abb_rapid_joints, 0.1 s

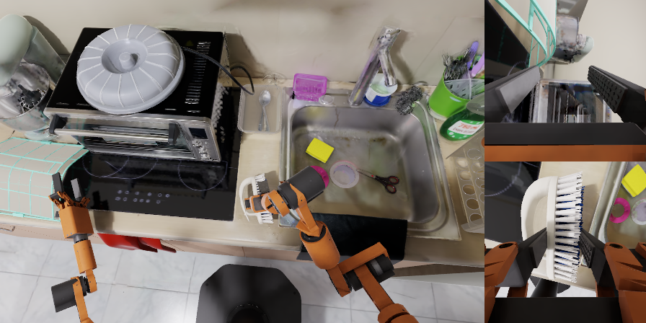R joints 139 -106 -119 -90 9 123 23, 412 -22 222, 29 8 -95, 26 -97 -1, 41. L joints -63 -110 63 -121 -145 9 52, 425 581 264, 87 48 10, -15 6 99, 71. Camera 176 -14 1037, 40 7 -91, 9 -100 -4
T_ROB_R: MoveAbsJ [139.4,-106.1,-118.9,-90.4,8.7,123.4,23.4], vmax, fine, tool0;
T_ROB_R: g_MoveTo 40.9;
T_ROB_L: MoveAbsJ [-63.3,-110.5,62.9,-121.5,-144.6,8.7,51.7], vmax, fine, tool0;
T_ROB_L: g_MoveTo 70.8;

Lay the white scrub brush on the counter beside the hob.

T_ROB_R: MoveAbsJ [138.1,-105.6,-121.8,-89.0,9.5,120.2,25.5], vmax, fine, tool0;
T_ROB_R: g_MoveTo 28.0;
T_ROB_L: g_MoveTo 72.6;
